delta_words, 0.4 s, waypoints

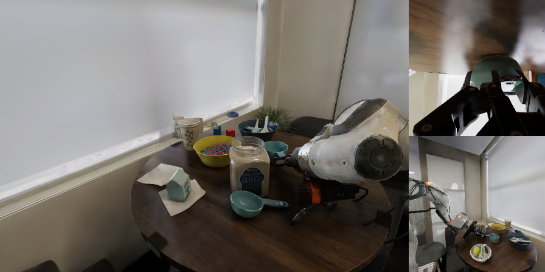R 234 345 576, -7 50 86, -100 0 -8, 23. Camera 393, -3 38 92, 100 8 0

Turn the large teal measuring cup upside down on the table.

R left 2 up 1 away 2 tipaway 0 close 23
